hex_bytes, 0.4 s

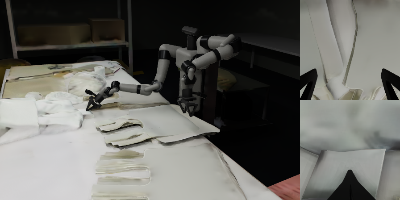R -430 777 1933, -70 60 -38, -49 -2 87, 0. L 205 634 1530, 4 99 -16, 28 -17 -94, 89. Camera 820, 0 34 94, 100 0 0

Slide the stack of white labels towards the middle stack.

7D37ED7C7800800800FFF800800800800800800000
